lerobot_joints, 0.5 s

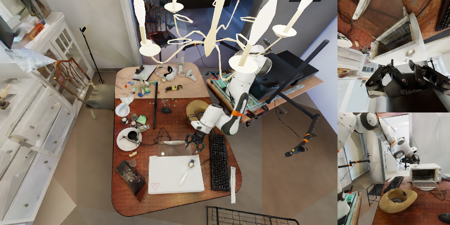R joints 33 39 -1 -98 47 185 -44, 731 368 267, 64 32 -70, -46 89 -2, 58. Camera 991 578 1195, -24 -49 -84, -90 43 0
{"j1.pos": 33.1, "j2.pos": 39.4, "j3.pos": -0.7, "j4.pos": -98.0, "j5.pos": 47.3, "j6.pos": 185.2, "j7.pos": -44.5, "grip.pos": 66}

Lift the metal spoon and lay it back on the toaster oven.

{"j1.pos": 41.5, "j2.pos": 41.6, "j3.pos": -7.6, "j4.pos": -94.2, "j5.pos": 45.4, "j6.pos": 180.5, "j7.pos": -38.3, "grip.pos": 65}
